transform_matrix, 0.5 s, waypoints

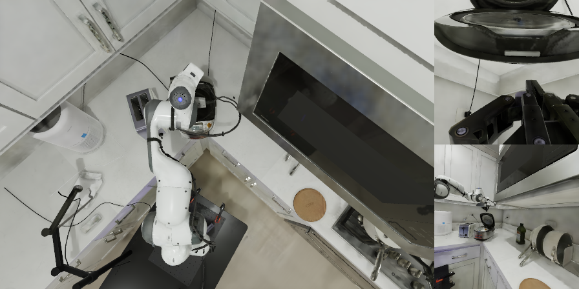R 635 354 415, 55 39 -74, -59 81 -1, 0. Camera 250 -32 1289, 20 12 -97, 51 -86 0
matrix: -0.593 -0.592 0.545 0.635 -0.443 0.806 0.393 0.354 -0.672 -0.008 -0.740 0.415; gripper: 0.000

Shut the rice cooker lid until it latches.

matrix: -0.665 -0.567 0.486 0.653 -0.457 0.824 0.335 0.355 -0.590 0.000 -0.807 0.347
